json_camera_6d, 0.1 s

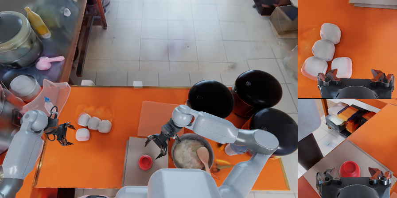R 11 297 1047, -47 73 50, -67 -66 34, 89. L -438 219 1103, 30 41 86, 4 90 -44, 88. Camera 1225, 0 -45 -89
{"right": {"position": [0.011, 0.297, 1.047], "rotation": [-0.574, 0.172, -0.801, -0.668, -0.663, 0.336], "gripper": 0.089}, "left": {"position": [-0.438, 0.219, 1.103], "rotation": [0.953, -0.169, -0.250, 0.043, 0.895, -0.443], "gripper": 0.088}}

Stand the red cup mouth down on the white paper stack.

{"done": true}
